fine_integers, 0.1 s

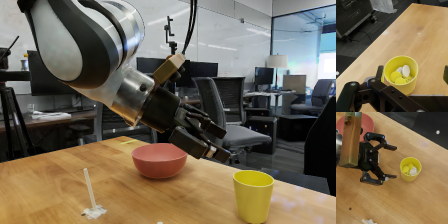R 602 -108 155, 63 -60 -50, -75 -62 -20, 88. Camera 253 -354 280, 64 76 -14, 76 -65 -2
60198,-10845,15469,22074,-12018,14108,8766

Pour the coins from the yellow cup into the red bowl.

61090,-10786,12876,23494,-9108,13678,8765
